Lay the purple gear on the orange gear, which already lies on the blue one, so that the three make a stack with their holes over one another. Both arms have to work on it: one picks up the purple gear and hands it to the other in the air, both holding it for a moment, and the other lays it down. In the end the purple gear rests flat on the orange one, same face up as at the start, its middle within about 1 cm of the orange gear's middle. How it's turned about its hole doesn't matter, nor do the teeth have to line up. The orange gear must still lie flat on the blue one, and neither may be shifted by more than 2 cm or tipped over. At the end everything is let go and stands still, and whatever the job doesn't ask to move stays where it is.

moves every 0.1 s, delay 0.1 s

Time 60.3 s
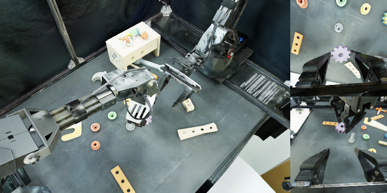C556 R512661356440541431425500566062 L495662342494600503536499593051

R491497493499501500500 L501495511
R491496495 L500495507
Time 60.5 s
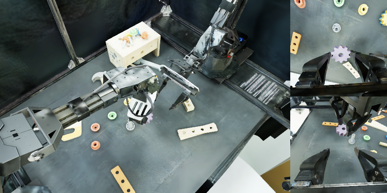C556 R510661355440541431425500566062 L495662344494600503536499593051

R491496496 L499495505
R491496496499502500500 L499495505
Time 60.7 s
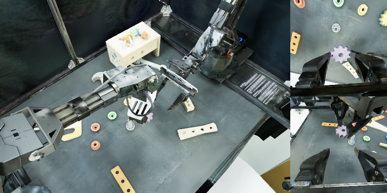C556 R509661354439541432425501567062 L495662344494600503535499594051

R492497497 L499495505
R492497497 L499496505
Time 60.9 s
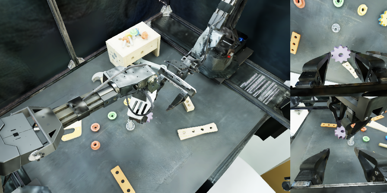C556 R508661354439541432426501568062 L495662344494600504535499594051

R493497497 L499497503
R495496498 L500497501
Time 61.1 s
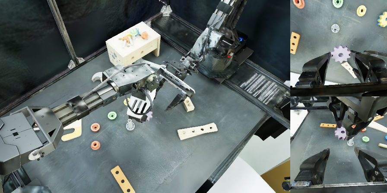C556 R507661353438541433426501568062 L495661345495600504534498594051

R498496498 L500498500
R499496498
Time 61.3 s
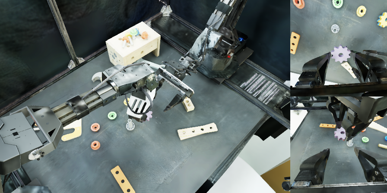C556 R506661353438541433427501568062 L495661345495600504534498594051

R499496498
R499496498
R499497498
